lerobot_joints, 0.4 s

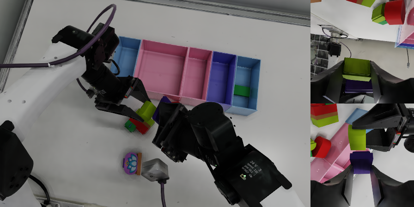R joints 43 88 67 -23 -19 -104, 308 16 199, 27 70 -66, 30 59 75, 31. L joints -15 119 97 -77 40 -88, 317 77 144, -31 -58 -75, 94 -29 -16, 47. Camera 187 21 746, 25 4 -97, 17 -99 0
{"right_j1.pos": 42.7, "right_j2.pos": 88.0, "right_j3.pos": 66.6, "right_j4.pos": -22.5, "right_j5.pos": -19.2, "right_j6.pos": -104.1, "right_grip.pos": 35, "left_j1.pos": -15.4, "left_j2.pos": 119.4, "left_j3.pos": 96.6, "left_j4.pos": -77.4, "left_j5.pos": 39.8, "left_j6.pos": -88.1, "left_grip.pos": 53}

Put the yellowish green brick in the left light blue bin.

{"right_j1.pos": 42.8, "right_j2.pos": 88.3, "right_j3.pos": 66.1, "right_j4.pos": -22.8, "right_j5.pos": -19.4, "right_j6.pos": -103.9, "right_grip.pos": 0, "left_j1.pos": -15.4, "left_j2.pos": 119.9, "left_j3.pos": 97.2, "left_j4.pos": -78.0, "left_j5.pos": 40.9, "left_j6.pos": -87.9, "left_grip.pos": 0}
